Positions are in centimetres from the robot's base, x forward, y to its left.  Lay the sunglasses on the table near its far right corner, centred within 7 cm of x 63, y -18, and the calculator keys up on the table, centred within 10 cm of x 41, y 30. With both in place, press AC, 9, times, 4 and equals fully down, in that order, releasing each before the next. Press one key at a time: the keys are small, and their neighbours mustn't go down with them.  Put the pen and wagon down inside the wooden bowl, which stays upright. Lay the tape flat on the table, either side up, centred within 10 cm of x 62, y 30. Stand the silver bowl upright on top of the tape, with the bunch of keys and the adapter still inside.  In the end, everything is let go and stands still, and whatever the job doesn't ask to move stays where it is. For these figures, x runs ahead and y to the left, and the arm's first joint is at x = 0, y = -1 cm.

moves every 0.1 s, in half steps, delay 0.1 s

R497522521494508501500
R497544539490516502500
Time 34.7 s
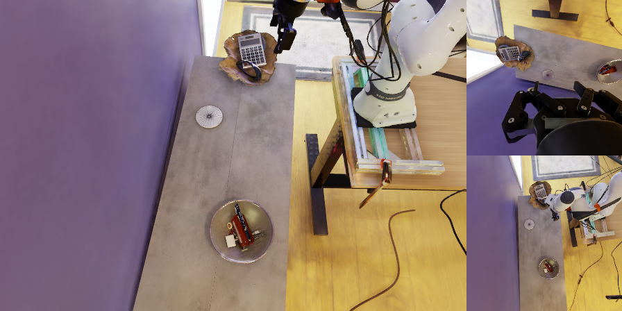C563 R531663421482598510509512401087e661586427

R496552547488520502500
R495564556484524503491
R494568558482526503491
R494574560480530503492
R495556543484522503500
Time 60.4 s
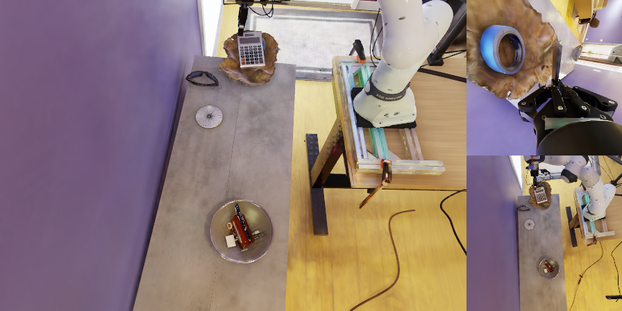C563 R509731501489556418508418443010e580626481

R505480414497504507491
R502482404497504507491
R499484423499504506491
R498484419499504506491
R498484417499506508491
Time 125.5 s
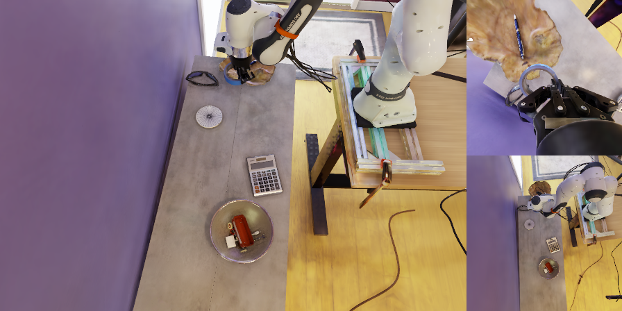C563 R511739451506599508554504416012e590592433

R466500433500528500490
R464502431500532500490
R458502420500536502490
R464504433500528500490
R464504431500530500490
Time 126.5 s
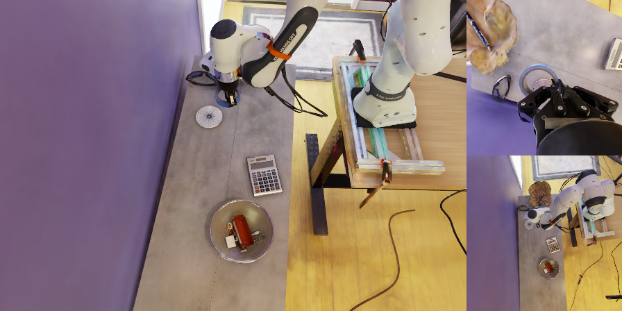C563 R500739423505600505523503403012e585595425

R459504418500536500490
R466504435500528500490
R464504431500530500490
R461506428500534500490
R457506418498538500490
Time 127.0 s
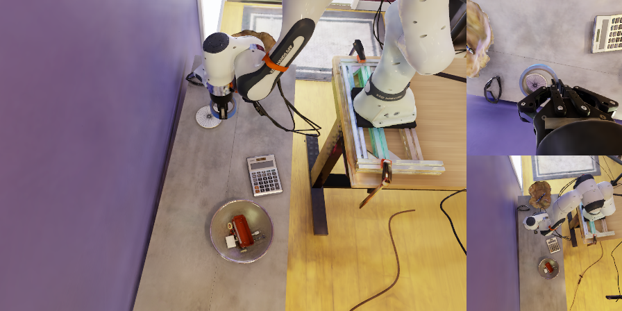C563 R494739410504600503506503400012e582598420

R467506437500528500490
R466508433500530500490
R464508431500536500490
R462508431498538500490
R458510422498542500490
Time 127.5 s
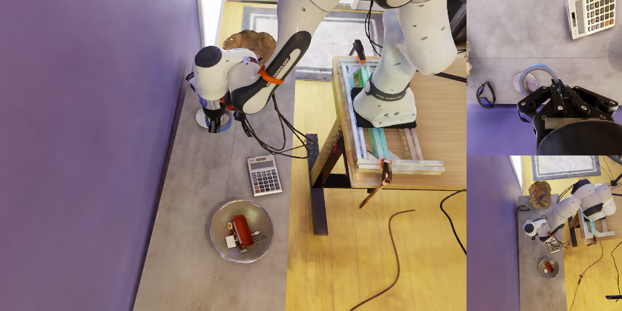C563 R489739396502600502487502401012e579602415

R457512418498548500490
R465512437500540500490
R462518435502532500490
R460520434502528500490
R457524428502526500490
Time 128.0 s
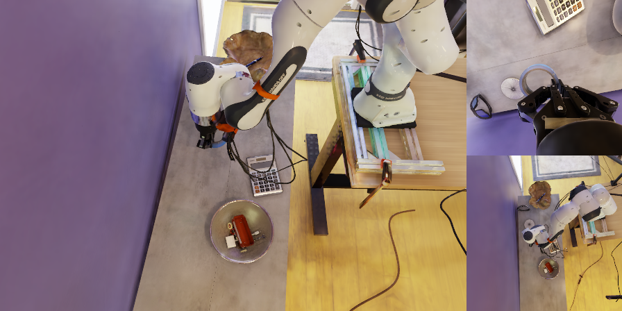C563 R483740382501600499466500406012e576607409

R457538426502528500490
R457552428502530500490
R456562431502532500490
R463554452502524500490
R462556454502518500490
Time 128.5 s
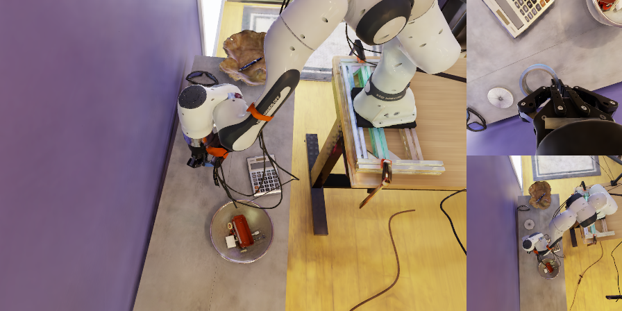C563 R478746367500600499453499412012e571615402

R462554454502516500490
R461552452502514500490
R470540465502510498490
R472538466502508498490
R473532472502508498490
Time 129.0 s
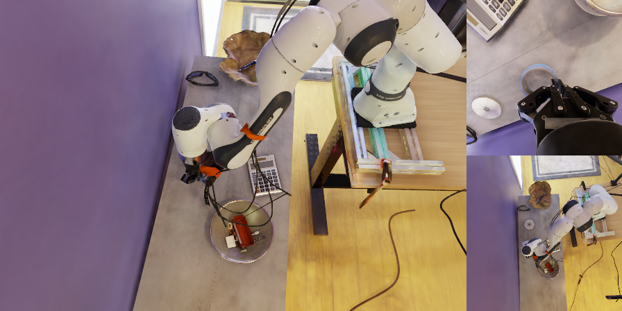C563 R474755358499600499448499414012e567625397

R473530474502508498490
R478528475502506498490
R480526479502506498490
R483522483502506498490
R486522490502506498490
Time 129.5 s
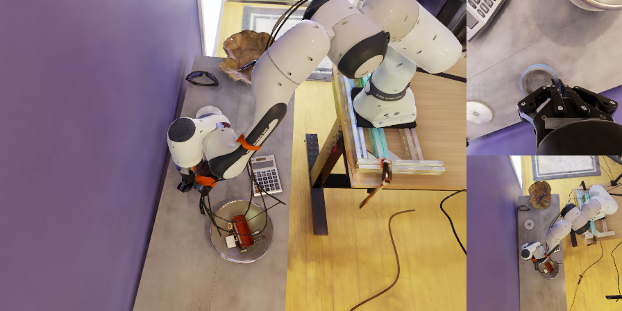C563 R471759353499600499448499415012e565632395

R489524498502506498490
R492524503502506498490
R495522505502506498490
R495518505502506498490
R495512505502506500490
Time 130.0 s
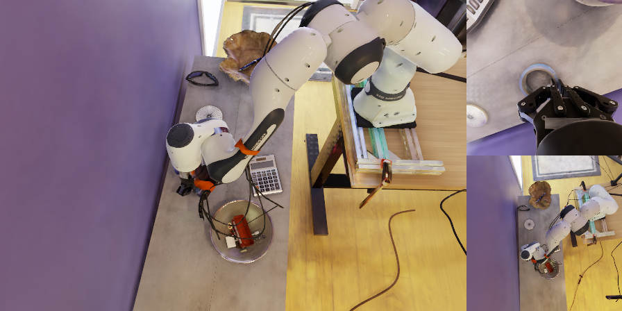C563 R470762351500600499448499415012e564635394

R495508505502506500490
R495506505500506500527
R495506505500506500527
R495506505500506500527
R495506505500506500518
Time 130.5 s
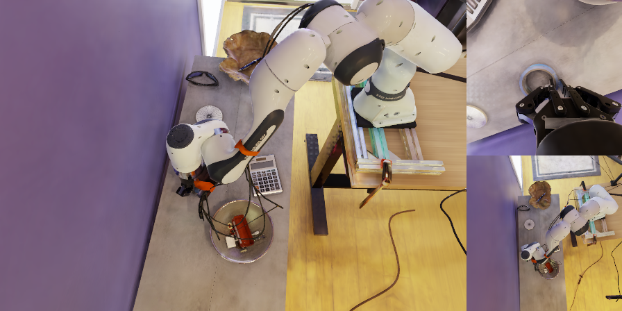C563 R470763351500600499448499415025e563636393

R495506505500504500509
R495504505
R496502503
hold
hold
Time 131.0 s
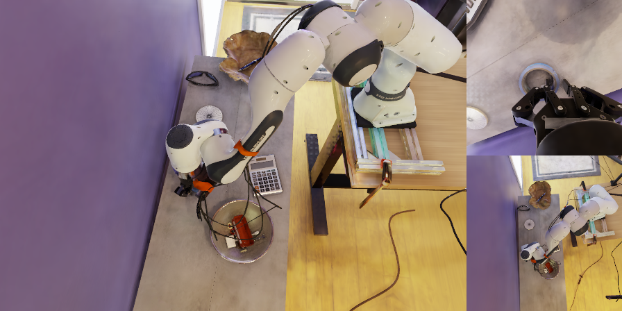C563 R470763352500600500446499416039e563637393

hold
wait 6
R504464497496508503500
R505430495491516508500
R534406476486526515500
R568392460483532519500
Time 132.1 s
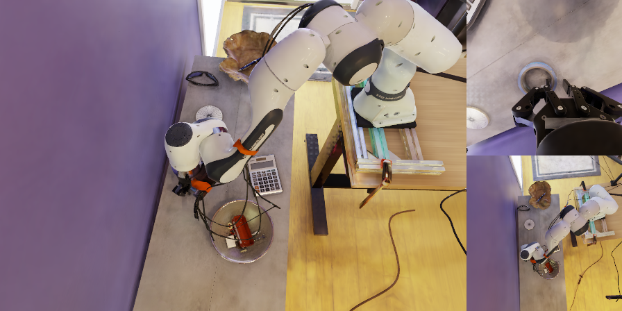C563 R468760351497600498442496419039e564634394

R599406452485530517494
R617424451486526515494
R620438457488524514500
R614446466490524514500
R607450473491526516500
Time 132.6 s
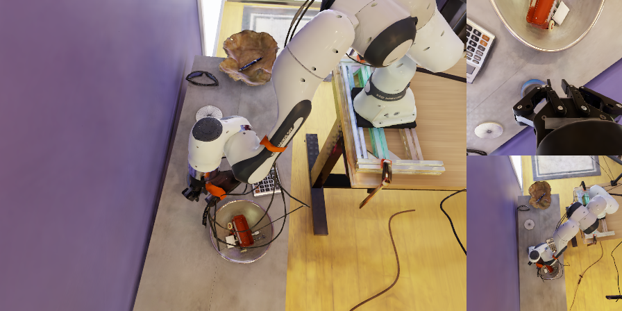C563 R479747338486598489430482430033e574619392

R599448477491526516500
R597448475489526516494
R597448471489528516494
R595450472487528517495
R594454468487528517500
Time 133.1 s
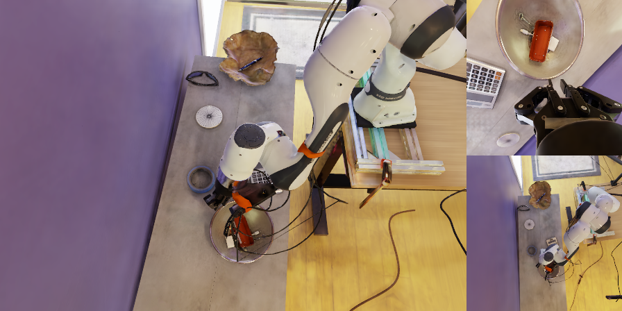C563 R494740328476596485423472443026e586609388

R588460471487526517500
R577466475488522514500
R561472487492518512500
R547480492493514509500
R536484496493512509500
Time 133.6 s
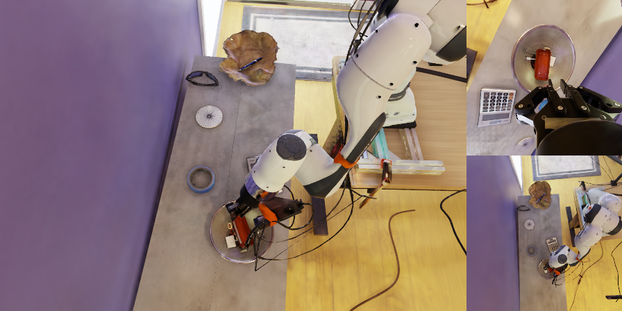C563 R507737319466593483418462456026e598605382

R532488497495510507500
R528490497495508507500
R524492496495506507500
R520494497495504507500
R518496497495504507500
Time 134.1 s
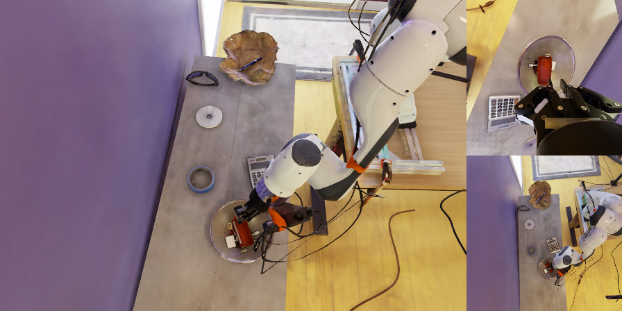C563 R511736316463591483417460461026e603605379

R518498497497506507500
R516498497497506507500
R512498500497504507500
R509498503497502505500
R503496508
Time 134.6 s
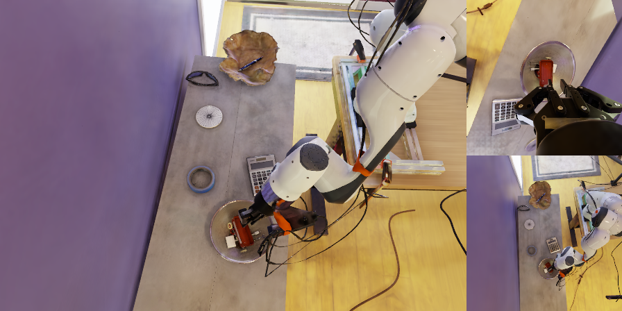C563 R514736314462591483417458463026e606605377

R502494510
R501494508
R501494508
R503496508
R505496505
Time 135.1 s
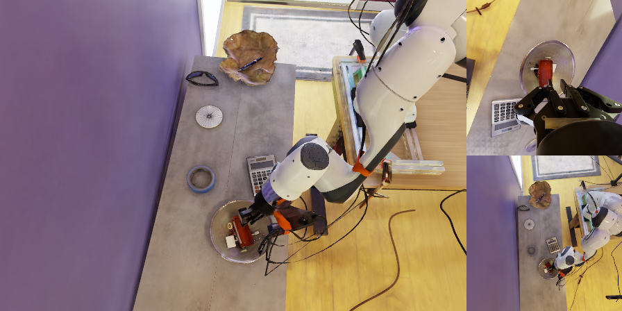C563 R513736314461590483417457464026e606605377

R507496503
R504496499
R504494499
R502494500
R500496500
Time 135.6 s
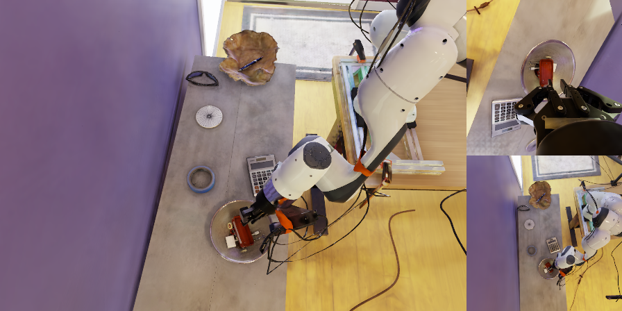C563 R514736315460590483418456464026e607605377

R500496500
hold
hold
hold
hold
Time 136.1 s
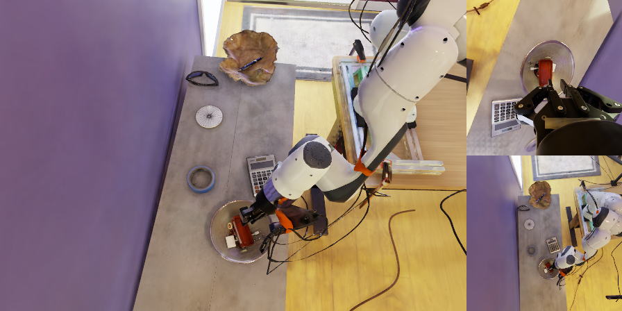C563 R514736315460590482418456464026e606606377

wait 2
R489526494
R478552488
R466576479
R454594469500496502500
R450590466
R451582466499496504500
R458566469
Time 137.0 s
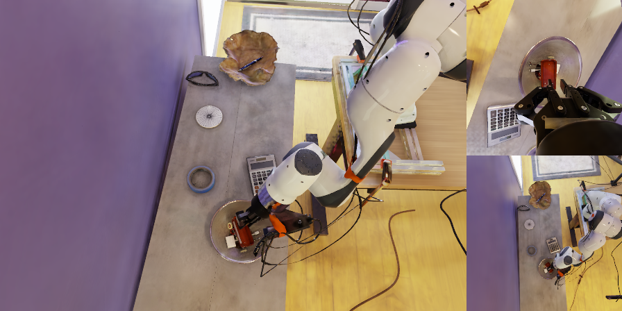C563 R511745314461591483416458465026e601611374

R464552470
R471538473499496504500
R476530476499496504500
R480524479499496504474
R483522483498496502474
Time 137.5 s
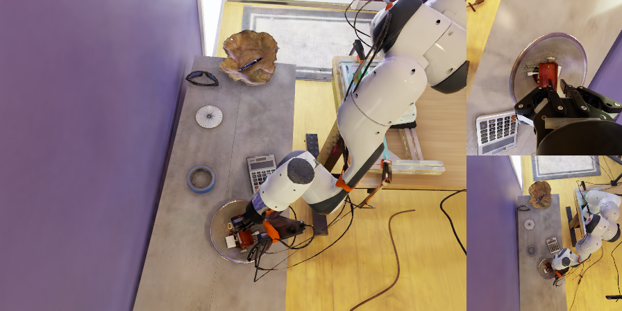C563 R508751313461590483417457465026e598616371

R485520484498496502476
R485520484498496502485
R487520486498496502495
R490520488
R492520491
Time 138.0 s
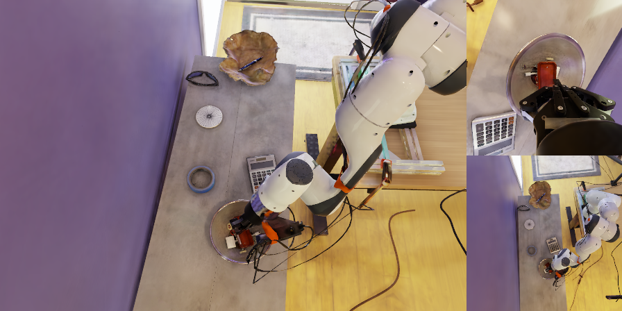C563 R507751311460590482417456464003e597617371

R497520494
R502518500
R506518501
R509518505
R509518505
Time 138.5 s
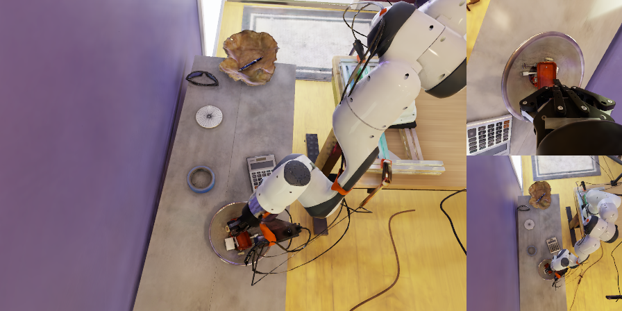C563 R505751310459589481418455464003e597618370

R516506509
R521492517
R521454517
R523416516
R523376516
R526344520
R530366523
R535404528503500493498
R534446533503500493498
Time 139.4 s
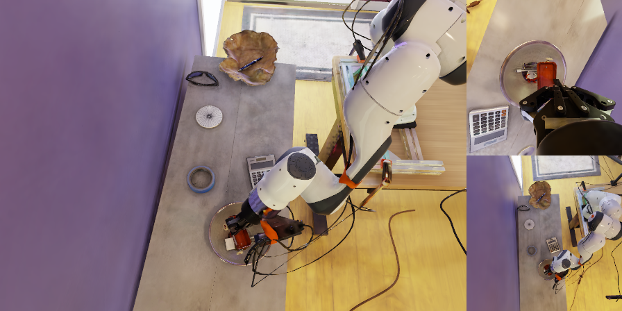C563 R504736308458589480419454464003e601612373

R530470533505500495498
R526480532506500497498
R523478527
R520474521
R515474514
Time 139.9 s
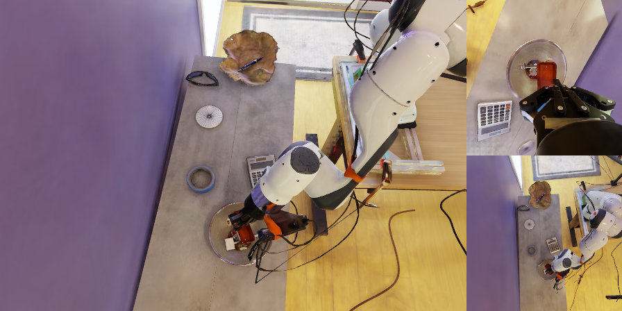C563 R506734310459590482419455463003e604608376

R509478507
R505486503
hold
R497504496
R495508495
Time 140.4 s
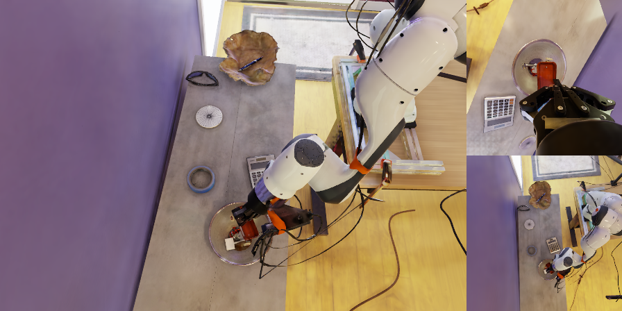C563 R508730312460590482418457462003e605604379

R495508495
R493506495
R493506495
R493506495
R493506495
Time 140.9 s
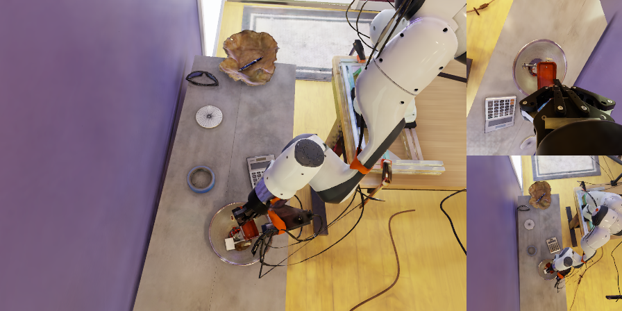C563 R509730312461590482418457463003e605604379

R493504493
R493502493
R493500493
R495498493
R495498497
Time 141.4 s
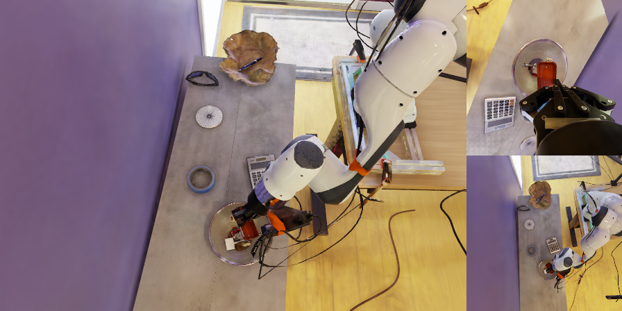C563 R508731312460590483418457463003e605605378

R498498498
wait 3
R501490530502494500498
R504482558504488497498
R504478572506484497498
R514472591507480495498
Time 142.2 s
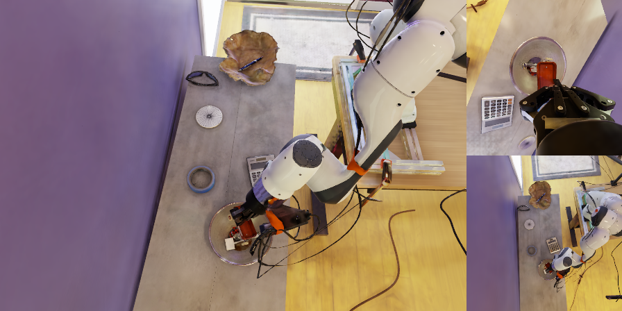C563 R506731314460590483419456461003e604604379

R523468598505476493498
R532466602505474493498
R537466607507466493498
R539468609509460492498
R539472595509460492498
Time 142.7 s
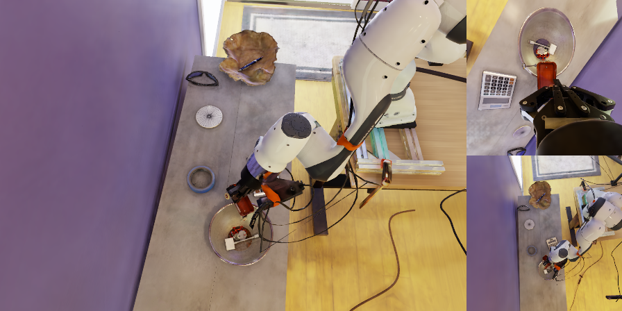C563 R505729331464592483423460450003e601598389

R537474595509460492498
R537476597511460492498
R538478603513460492498
R538480577509470492498
R538480577507470493498
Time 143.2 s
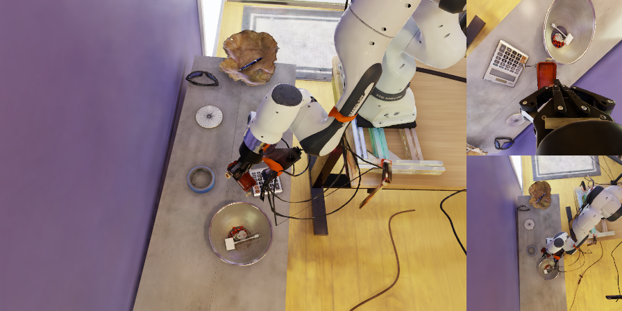C563 R506727348469594483434466433003e599593402

R540482578507468493498
R540484593508466490498
R536484577507472493498
R534482581507472493498
R537484583507470493498
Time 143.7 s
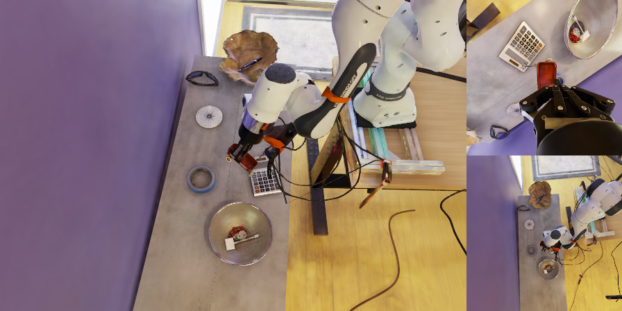C563 R507727363474595484445472422003e599590410

R538484591509468492498
R535484573507474493498
R535484575507472493498
R536484579507470493498
R536484589507466493498
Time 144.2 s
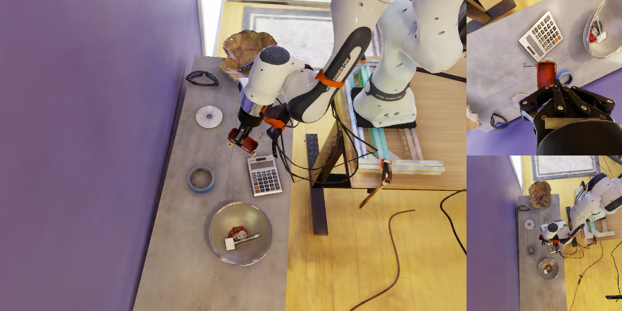C563 R508727378479597486456478413003e601588415

R533484573505474493498
R532484578505474493498
R532484580505470493498
R534484592507468493498
R531484576505474493498
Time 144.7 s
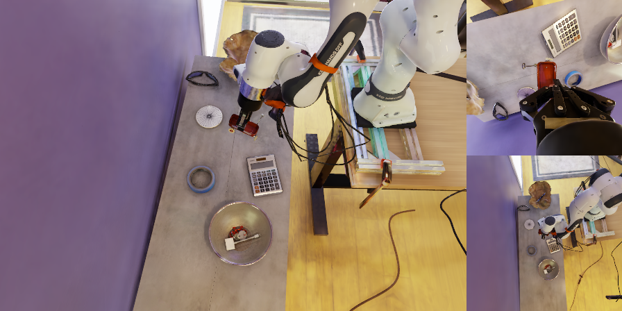C563 R510727392483598488469484406003e603586420

R532484578505472495498
R532484580507470495498
R532484592507466495498
R529484574505472495498
R530484578505472495498
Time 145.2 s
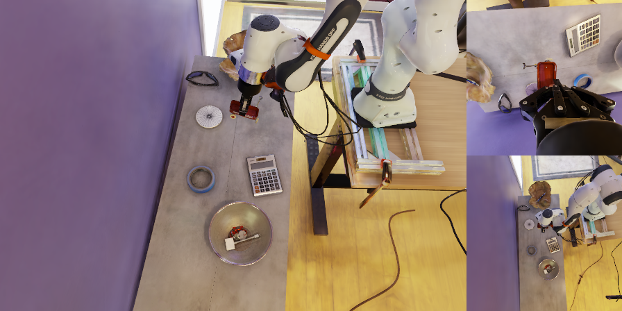C563 R511727408487599491483489402003e604585424

R530484580507470495498
R532486590509466492498
R529486572507472493498
R527484576505472495498
R526484579505468495498
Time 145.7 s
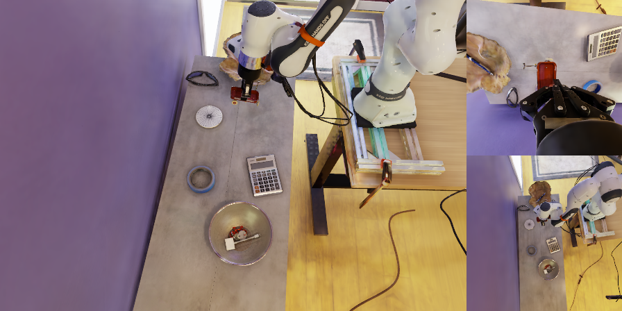C563 R512727423491599495497495400003e605585427

R525484589507466495498
R524484571505472495498
R523484573505472493498
R523484575507468493498
R521484586509464492498
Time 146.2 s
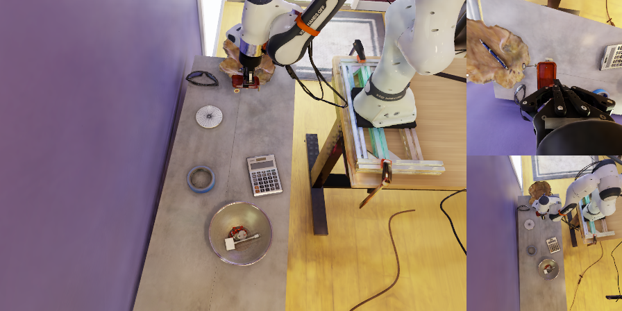C563 R514727437493600499511499401003e605585430

R516484570507472495498
R515486573507470495498
R513488577507464493498
R514490581509462492498
R512494591511460492498
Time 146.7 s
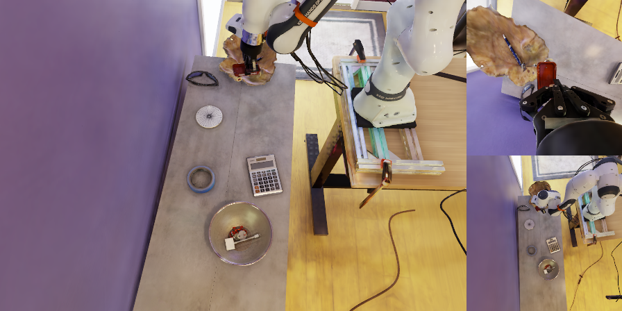C563 R516727452495600504528505404003e605585433

R511500598513458492498
R510504581510464490498
R508512582509470492498
R506518584507474493498
R504524593505476495498
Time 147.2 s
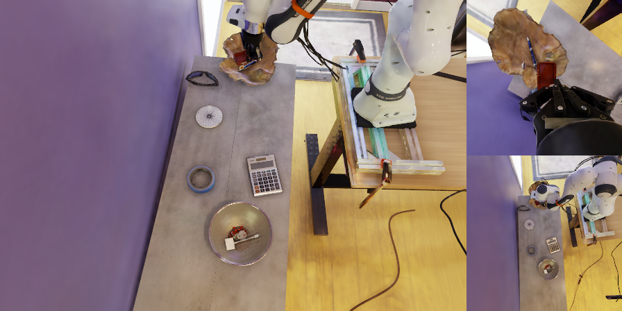C563 R518727468497600509546510412003e604586435

R501520575504480497498
R500534571506480497498
R497548565506476497498
R497560567506474497498
R497550555504480497498
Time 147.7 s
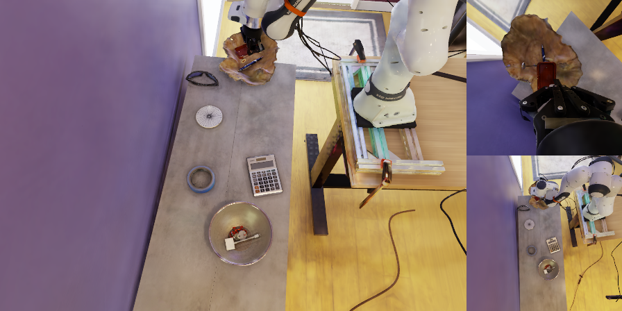C563 R519733481498599513556512418003e597589438

R496554558502486498498
R493552556500490500498
R491552556498492500498
R493550552498494500498
R493544544
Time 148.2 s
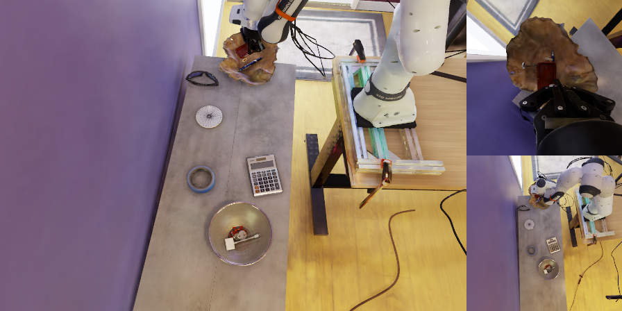C563 R520743492499599515560513421003e588594441

R492536534
R490528526498494502498
R489522520496494503498
R491516516496496503498
R492516510
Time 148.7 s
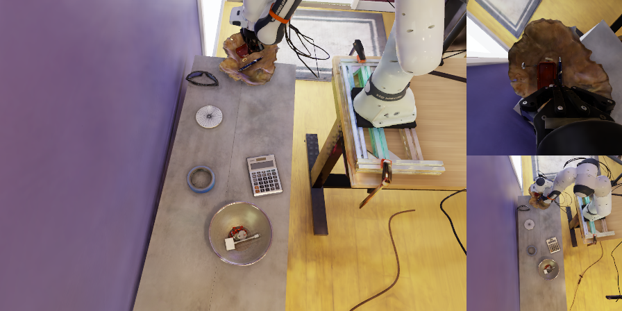C563 R520749499499599516560513421003e582599445

R493516505
R492516501
R494514499498494502498
R494512499498494502498
R494508499
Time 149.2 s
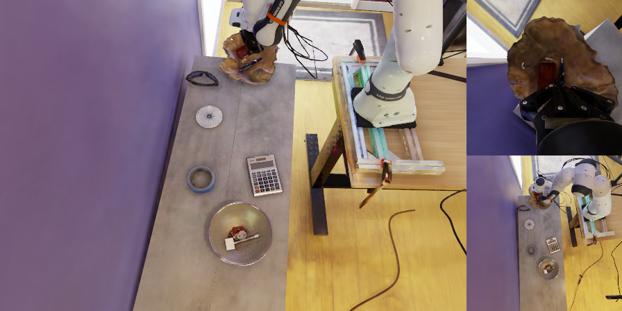C563 R520752500499599516560513421003e581601446

R493504497
R493502497496496501520
R493502497496496501520
R493502497496496501519
R495502497496496501509
